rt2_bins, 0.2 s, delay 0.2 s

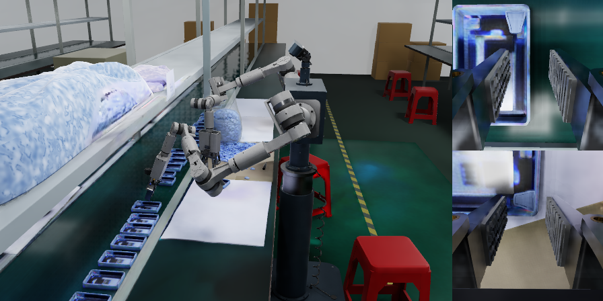R 368 -52 53, 0 1 -100, 95 -30 0, 30. L 580 218 44, 37 1 -93, 0 -100 -1, 30. Camera 36 1767 831, 13 -93 -34, -99 -14 0

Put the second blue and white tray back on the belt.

0 117 84 132 129 128 128 154 128 128 128 128 128 128 154
